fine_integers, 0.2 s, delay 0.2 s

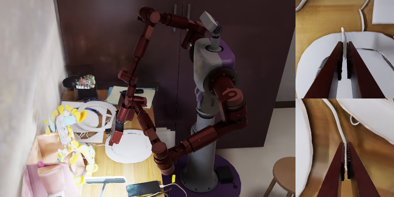R 488 -79 24, 28 4 -96, 24 -97 3, 2. L 553 126 51, 34 -3 -94, -8 -100 1, 5. Camera 501 1496 1272, -9 -82 -56, -99 11 0
48784,-7879,2384,-30776,-3783,-4453,224,55330,12576,5124,30703,-1141,5395,455

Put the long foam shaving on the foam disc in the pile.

48542,-7686,2562,-30777,-3745,-4470,0,55341,12584,5119,30704,-1136,5395,0
